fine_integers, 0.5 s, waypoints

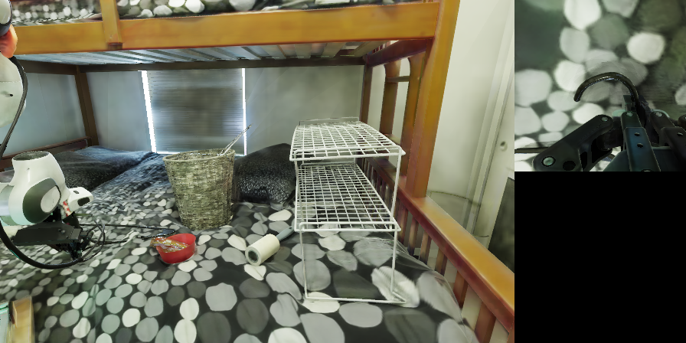R 424 -216 26, 23 -11 -97, 49 87 2, 8. Camera -481 -221 507, 76 -57 -30, -60 -80 -1
42427,-21557,2553,7354,27875,-736,781

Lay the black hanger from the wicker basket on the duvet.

42509,-21601,2667,7402,27898,-709,2679
